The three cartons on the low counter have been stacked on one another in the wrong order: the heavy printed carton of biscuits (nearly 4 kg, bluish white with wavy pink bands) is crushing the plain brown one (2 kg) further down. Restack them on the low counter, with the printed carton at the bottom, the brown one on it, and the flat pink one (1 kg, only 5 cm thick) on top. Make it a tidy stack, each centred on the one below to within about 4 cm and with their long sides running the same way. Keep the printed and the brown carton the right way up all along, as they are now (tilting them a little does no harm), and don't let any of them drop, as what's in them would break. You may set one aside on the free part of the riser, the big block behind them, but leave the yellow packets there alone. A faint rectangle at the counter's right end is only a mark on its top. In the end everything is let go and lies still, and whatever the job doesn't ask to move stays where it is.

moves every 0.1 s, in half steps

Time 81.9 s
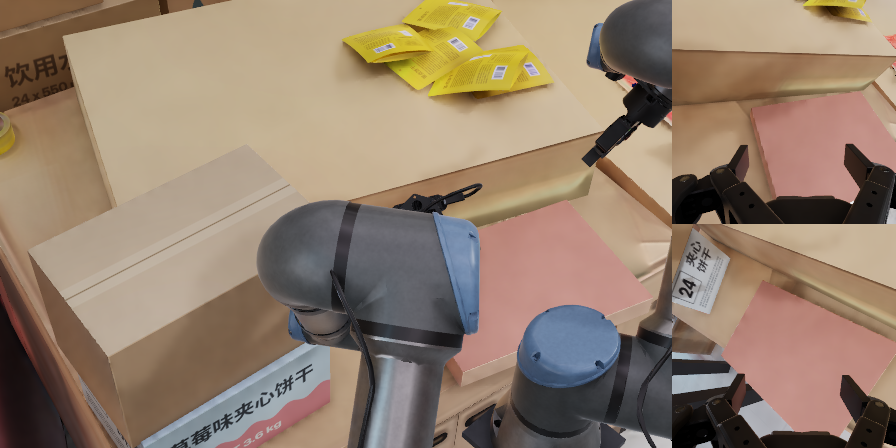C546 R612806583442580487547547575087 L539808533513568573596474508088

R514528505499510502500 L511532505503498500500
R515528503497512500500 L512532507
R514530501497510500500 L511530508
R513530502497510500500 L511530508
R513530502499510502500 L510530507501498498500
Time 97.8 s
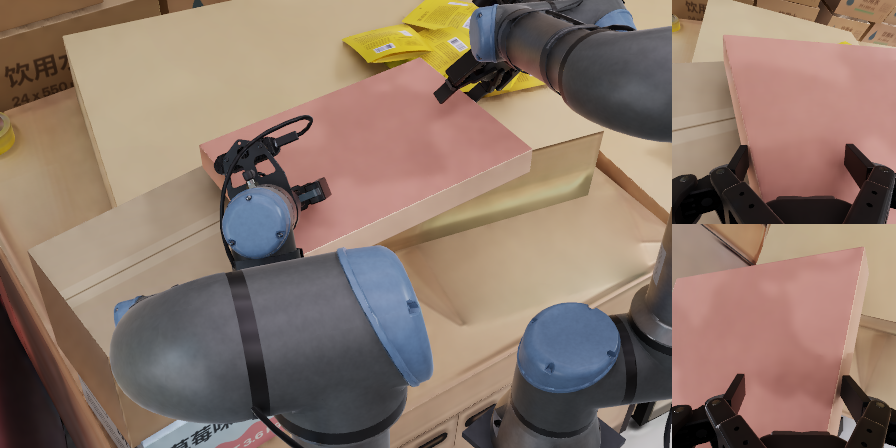C546 R541751558436577494560554559088 L477753507504564577593469521088

R463498486 L478494486
R465498484499498502500 L478494486
R465496484 L478492486
R466496485 L479492487
R463496486499498502500 L479494487501500498500
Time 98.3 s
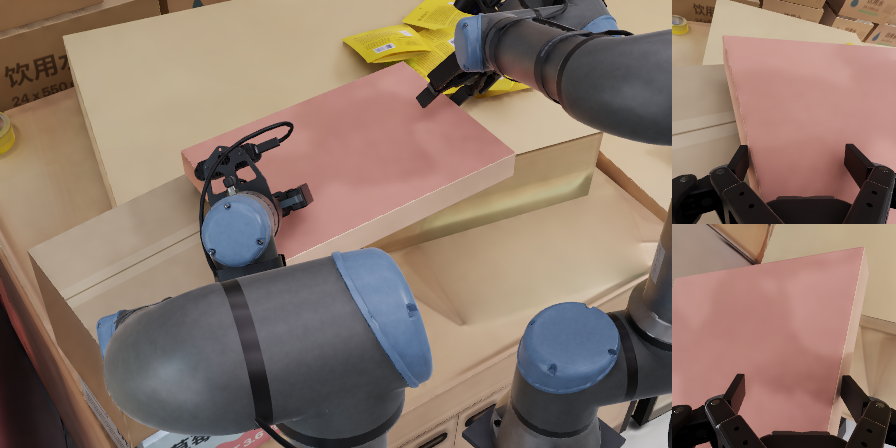C546 R534751556436577494559554560088 L471752503503564577593470521088

R463498486 L478494486
R465498484 L478494486
R465498484499496502500 L478494486
R465496484 L479496487503500500500
R463496486 L479496487
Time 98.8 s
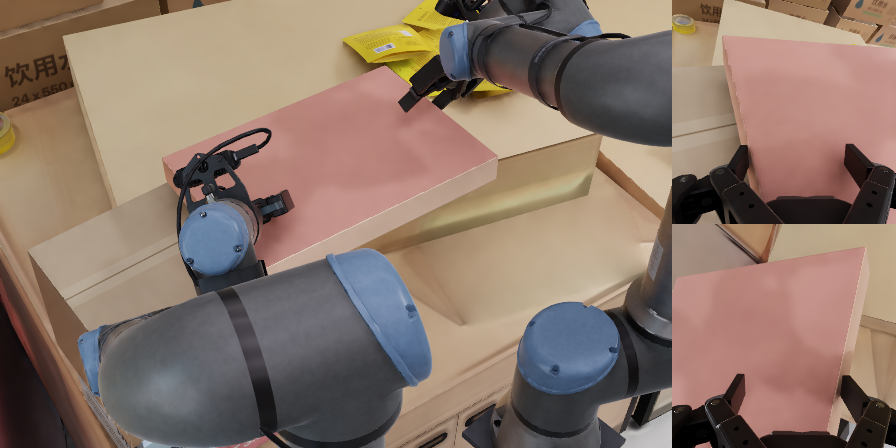C546 R527751553436577492558554560088 L465753500503564577592469523088

R465498484 L479494487
R465498484 L479492487
R465498484 L479494487
R463496486500496500500 L479494487501500498500
R465496484 L479494487
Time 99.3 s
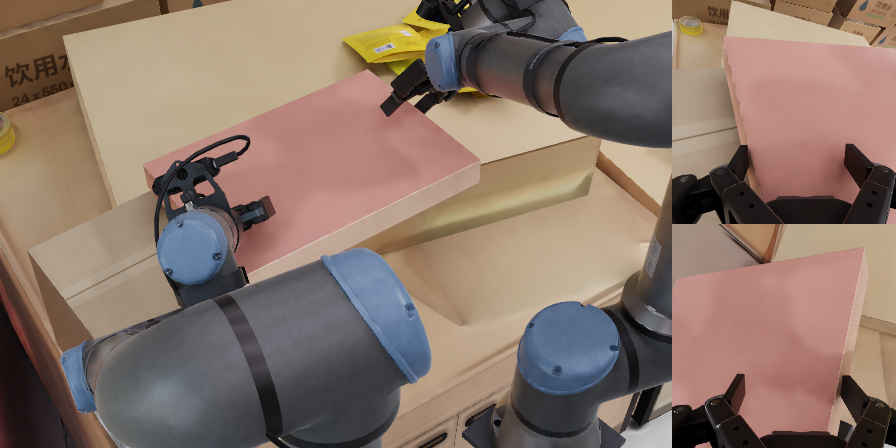C546 R520751551437577492558554561088 L458753497502564577592469523088

R466496485 L479494487
R466496485 L479494487
R465498484 L479494487502500501500
R465496484 L478494486
R465496484499498502500 L478496486
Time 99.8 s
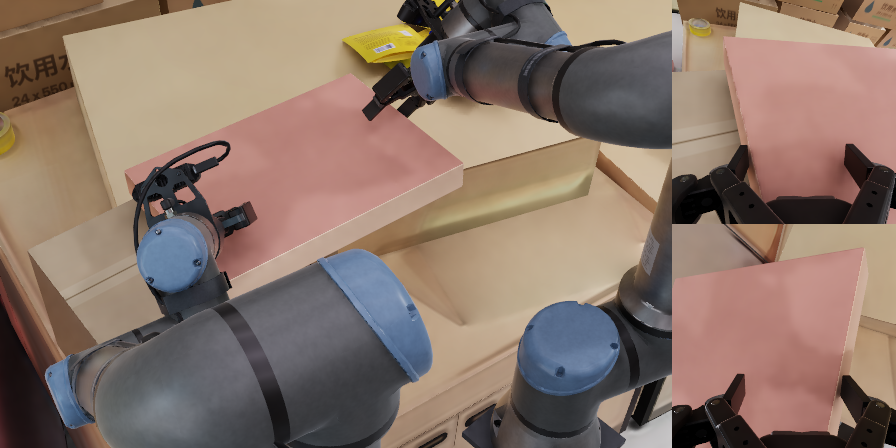C546 R513751548437577492558554561088 L452752494501564577592470525088

R465496484 L478496486
R466498485499496502500 L479496487
R466498485 L478494489501500498500
R465498484 L478494489
R463498486 L478494489
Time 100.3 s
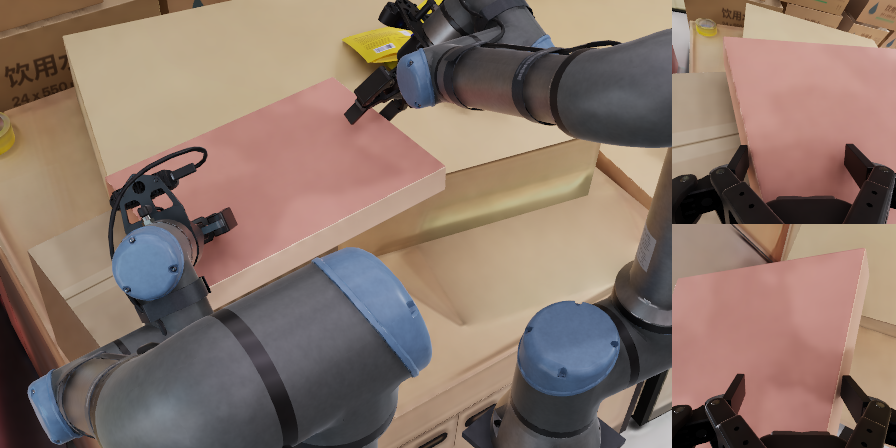C546 R506751546437577491557554562088 L445753491500564577592469525088

R465498484 L479496487
R465496484499496502500 L479496487503500500500
R465498484 L479496487
R465498484 L479494487
R463496486 L479494487
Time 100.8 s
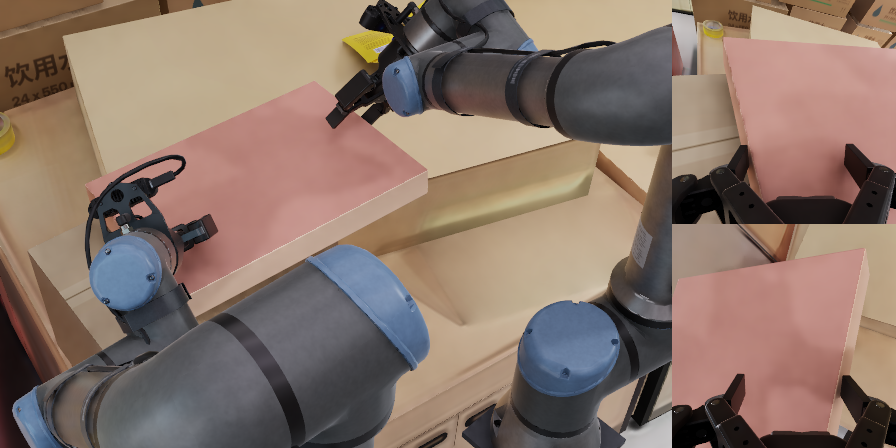C546 R499750544437577490556555563088 L439753488499564577591469526088

R465498484 L479494487
R465498484 L478494489502500501500
R465498484500496500500 L478494489
R466498485 L481496489
R465498484 L481496489
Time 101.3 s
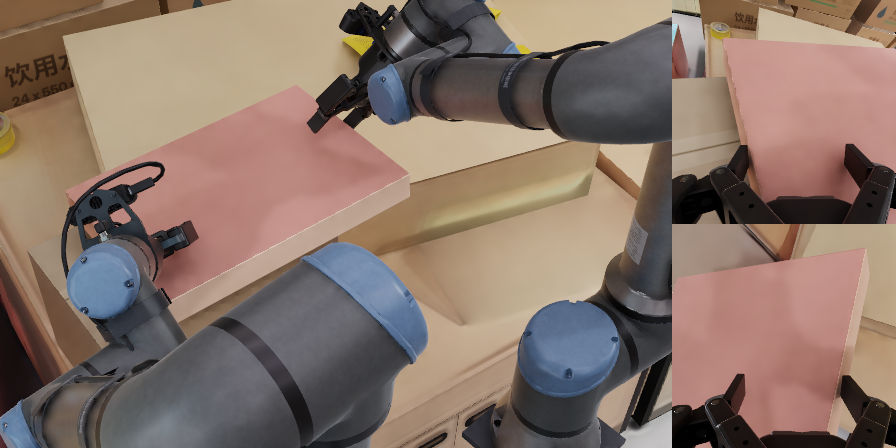C546 R492751541437577489555554564088 L433753485498564577591470527088

R465498484 L479496487501500498500
R465498484 L479496487
R465498484 L479494487
R465498484499496502500 L478494489
R465498484 L478494489
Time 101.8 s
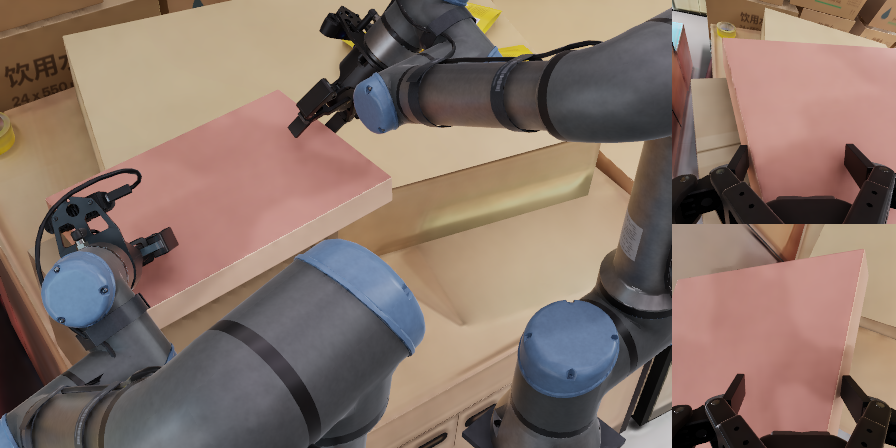C546 R485751539437577489555554564088 L426753482498564577591469528088

R466498485 L480496490503500500500
R465498484 L478496489
R465498484 L478498489
R466498485 L481498489
R469498485499496502500 L484498491502500501500
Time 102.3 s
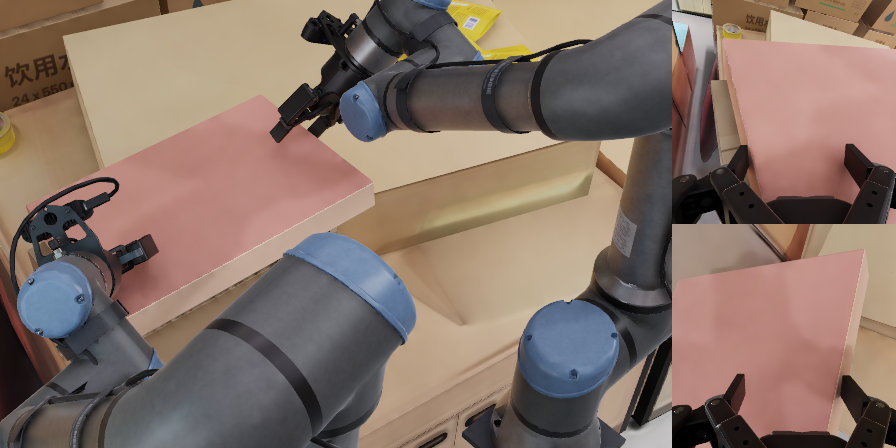C546 R479751537437577488554554564088 L420753479497564577591469529088

R471498486 L486496492
R478498489 L491496496
R484504491 L497502498
R488508493 L500506500
R487512491 L498512499
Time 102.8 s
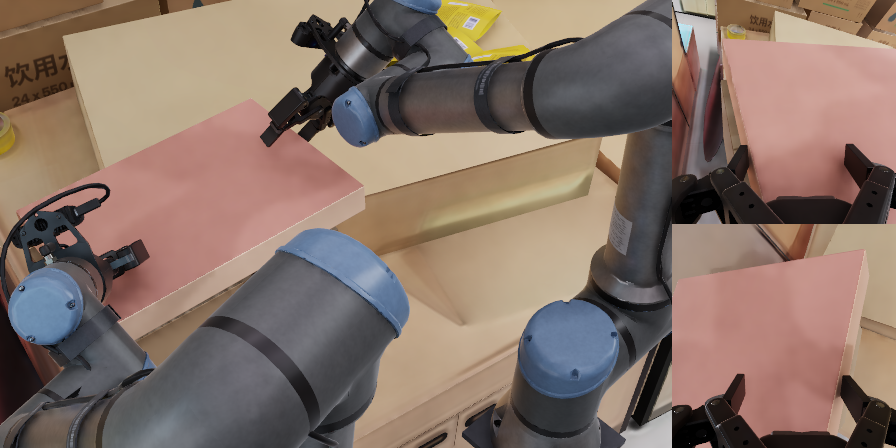C546 R475752536437577488553554565088 L417754478496564577591470530088

R487512491 L501512498
R489512492 L501510498
R490510493 L503508500
R491508491 L502508501
R491508491 L502508501
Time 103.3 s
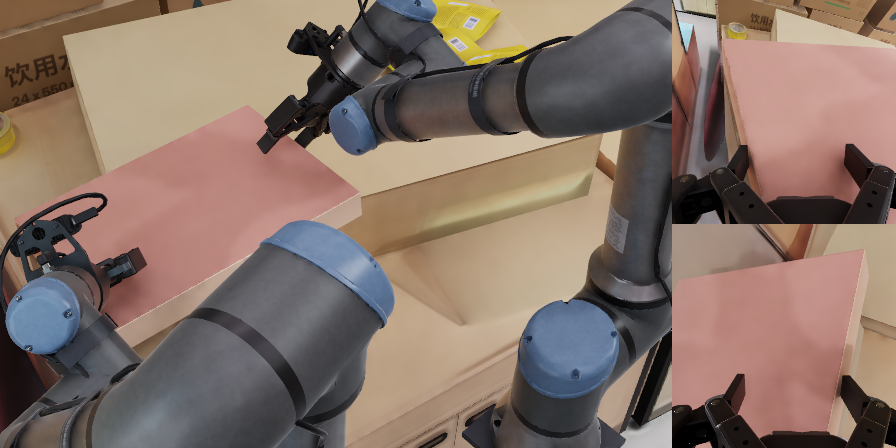C546 R474755535437577488553554565088 L416757477496564577591470530088

R491506491 L502504501
R493506492 L504502501
R495504494 L506502502
R495506494 L506504502
R495504494 L506504502
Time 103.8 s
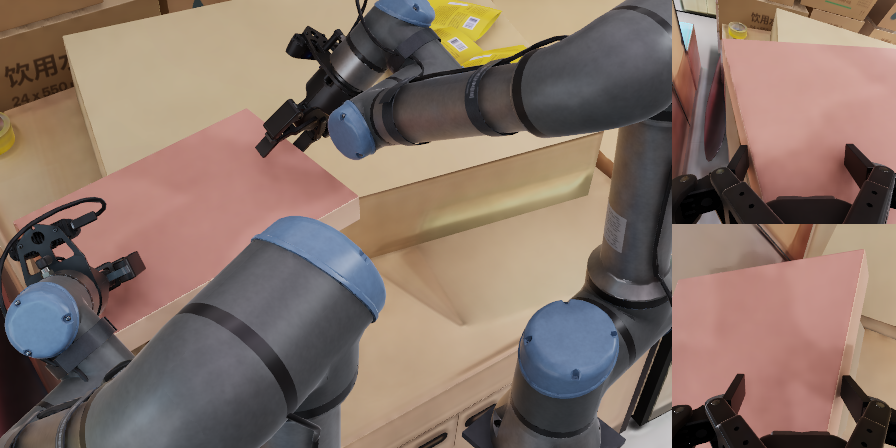C546 R474757535437577488553554565088 L416759477496564577591470529088

R495504494 L506504502
R496502495 L506502502
R498504493 L506502502
R498504493 L506502502
R498504493 L506504502
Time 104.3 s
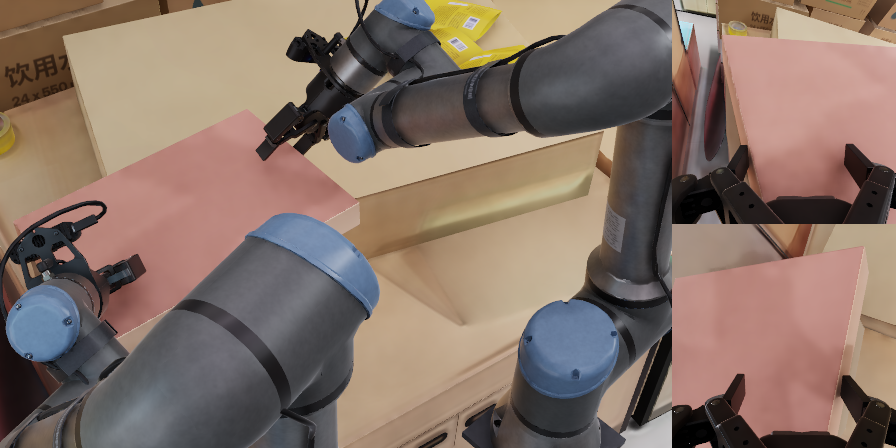C546 R474758535437577487553554565088 L416760477496564577591470529088

R495502494 L506502502
R495502494 L507502500
R495502494 L506500502
R496502495 L506502502
R498502493 L506502502501500498500
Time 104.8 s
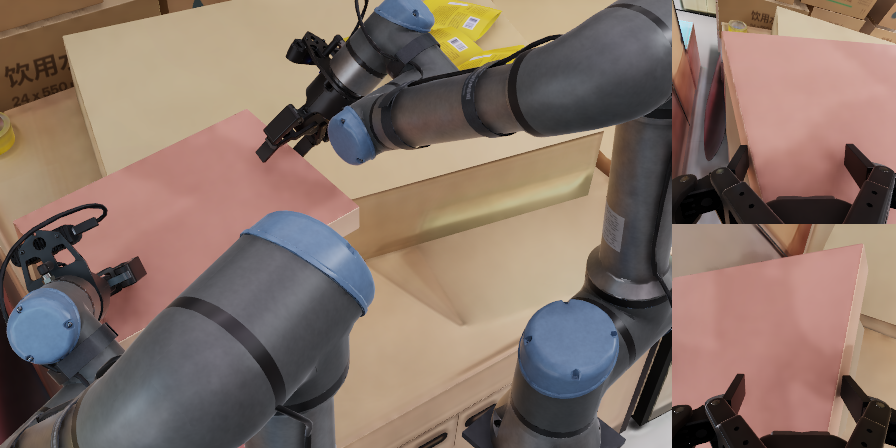C546 R474759535437577487553554565088 L416761477496564577591470529088

R498504493 L508502503
R498502493 L509500501
R496500495 L506500502
R496498495 L507500500
R496498495 L507498500
R496498495 L507498500
R500500500 L500500500500500500500
hold
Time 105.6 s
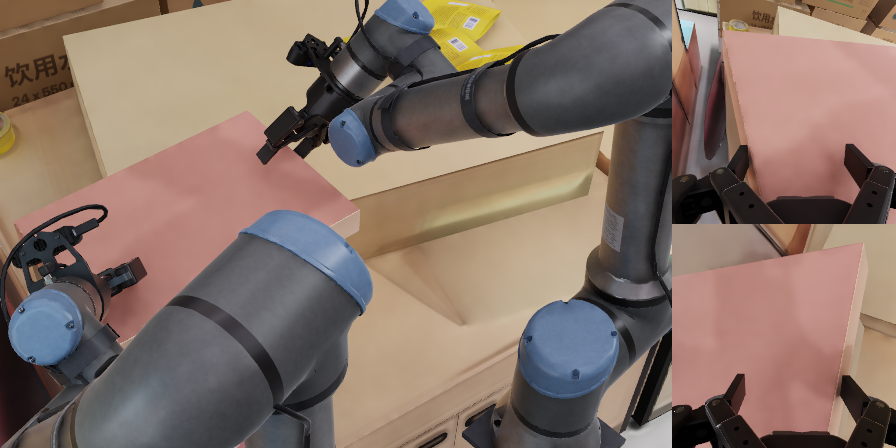C546 R474760535437576487553555565088 L416761477496564577590470530088

R502500501 L498500499
hold
hold
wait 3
R508492503501500498500 L496494495
R516484509 L491488489
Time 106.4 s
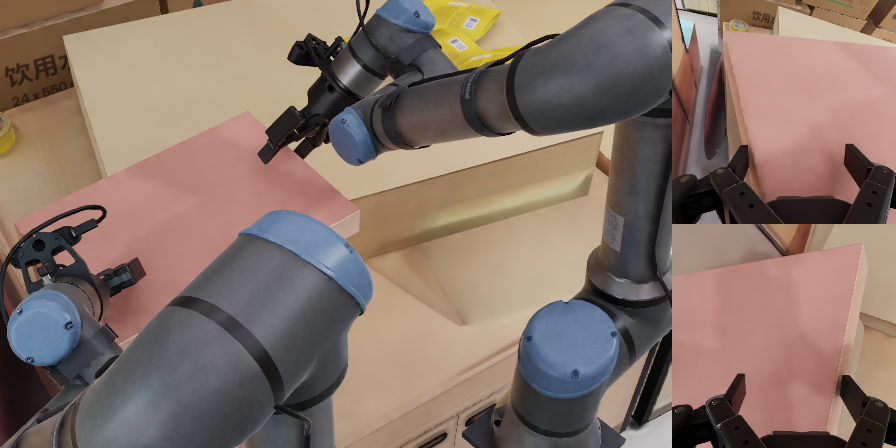C546 R475759535437577487553555565087 L415761476496564577590470530088

R516484509 L493488490
R511458508 L496462495
R510432507 L498434499
R513396512 L504398505
R518388513 L511388508
